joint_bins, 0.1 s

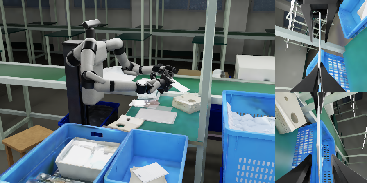R joints -35 47 -38 -99 -16 -27 -18, 545 -27 258, 45 86 -23, 40 4 92, 29. L joints -7 37 -7 -115 -17 -31 -41, 515 59 263, 46 -87 -16, -40 -5 -91, 1. Camera 934 -1643 812, -33 88 -34, 94 35 0

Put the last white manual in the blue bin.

128 127 128 129 127 128 128 0 129 128 128 127 127 129 130 0
